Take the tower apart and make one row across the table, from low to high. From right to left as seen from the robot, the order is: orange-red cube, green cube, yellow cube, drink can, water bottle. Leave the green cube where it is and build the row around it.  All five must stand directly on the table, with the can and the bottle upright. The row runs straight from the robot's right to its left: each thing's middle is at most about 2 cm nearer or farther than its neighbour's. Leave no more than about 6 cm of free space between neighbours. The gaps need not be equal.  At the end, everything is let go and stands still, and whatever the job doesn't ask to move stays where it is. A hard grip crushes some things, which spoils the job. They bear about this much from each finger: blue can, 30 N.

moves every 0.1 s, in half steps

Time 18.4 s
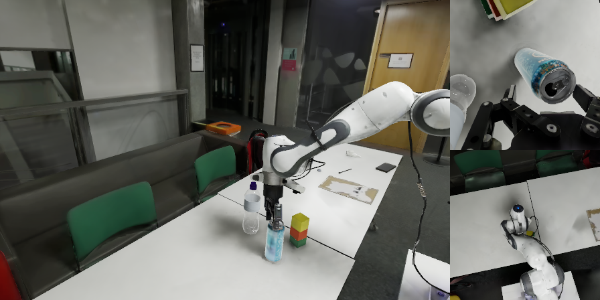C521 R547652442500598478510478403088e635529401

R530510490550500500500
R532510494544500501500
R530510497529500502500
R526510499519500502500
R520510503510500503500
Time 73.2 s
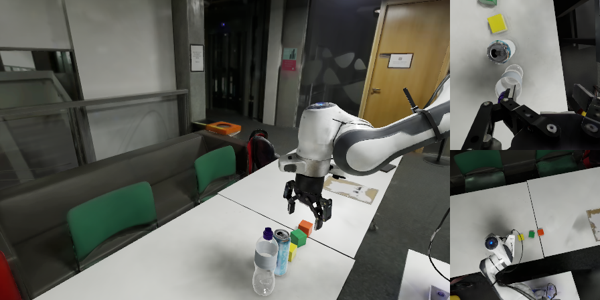C521 R559614399501600501558501418088e666511359

R540498487
R538498486
R535498487
R530498487
R523500490
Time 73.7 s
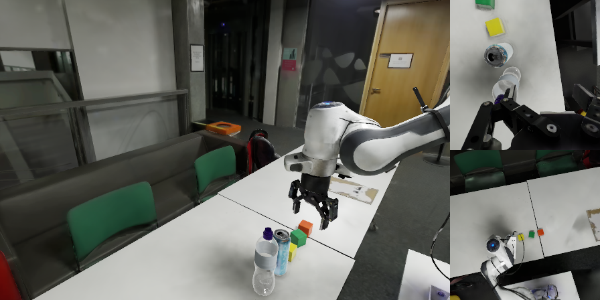C521 R563613399501600502558501418088e669511356

R520502490
R517502490
R517504490
R513502492
R508500496
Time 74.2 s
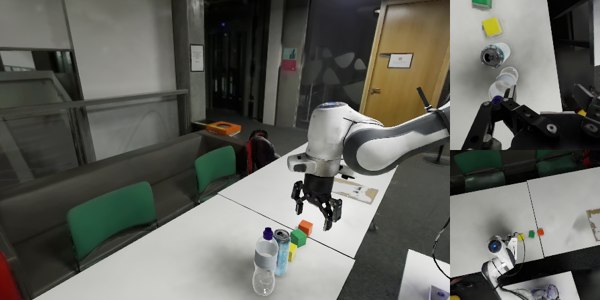C521 R565613398500600500559500419088e671511355

R504500498
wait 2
R493502502
R493502502
R493502502
R493502502
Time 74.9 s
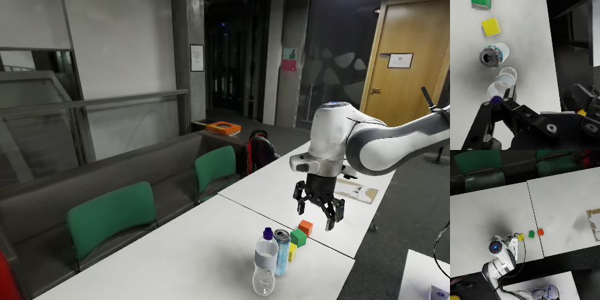C521 R566613397500600500559500419088e672511354

R493502502
R496502502
R496502502
R497502500
hold
hold
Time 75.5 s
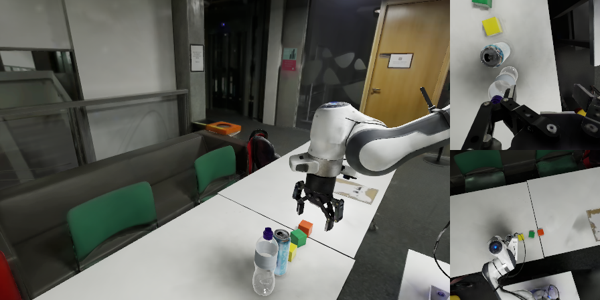C521 R565613397499600500559500419088e672511354

hold
hold
hold
hold
hold
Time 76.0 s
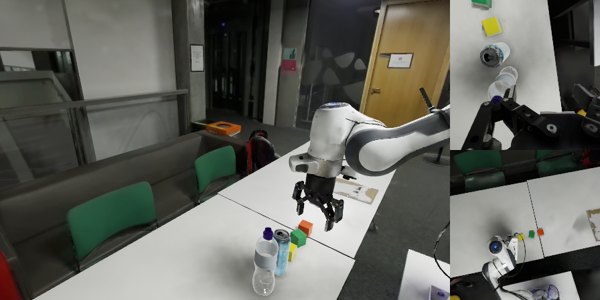C521 R565613397500600500559500419088e672511354

hold
hold
hold
hold
hold
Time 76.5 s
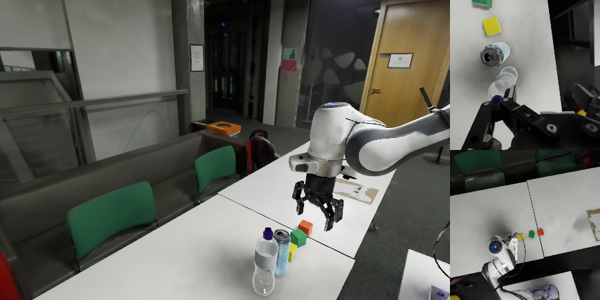C521 R565613397499600500559500419088e672511354

hold
hold
hold
hold
hold
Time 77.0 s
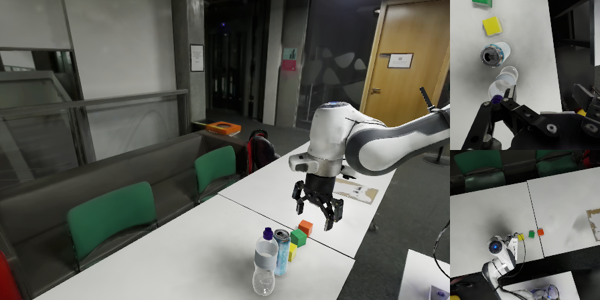C521 R565613397499600500559501419088e672511354

done
